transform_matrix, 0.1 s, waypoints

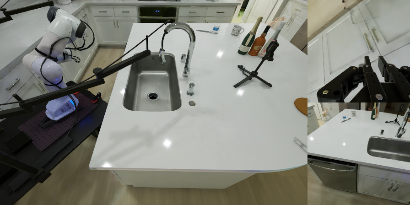R 240 569 -70, -20 59 -78, -97 -1 24, 21. Camera -209 -915 705, 55 37 -75, 56 -83 0
matrix: -0.136 -0.970 -0.201 0.240 -0.810 -0.008 0.587 0.569 -0.571 0.242 -0.784 -0.070; gripper: 0.021

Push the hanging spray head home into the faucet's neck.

matrix: -0.217 -0.960 -0.177 0.288 -0.822 0.082 0.563 0.493 -0.526 0.268 -0.807 -0.047; gripper: 0.020
